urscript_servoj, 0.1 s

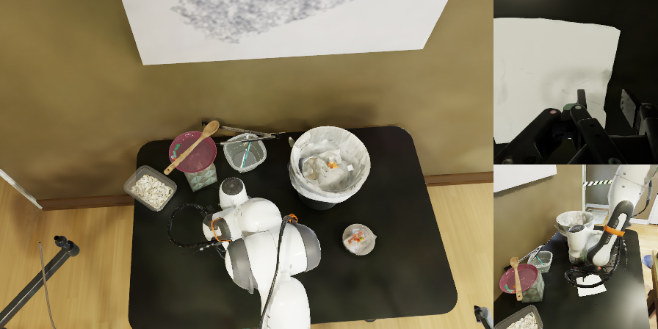R joints 7 33 7 -126 -9 158 74, 520 151 50, -2 2 -100, 80 60 -1, 40. Camera -23 97 1602, 46 0 -89, 0 -100 0
servoj([0.1258, 0.5740, 0.1275, -2.1933, -0.1537, 2.7489, 1.2879])
rq_move(138)

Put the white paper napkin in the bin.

servoj([0.1528, 0.5941, 0.1018, -2.1676, -0.1776, 2.7536, 1.3090])
rq_move(139)
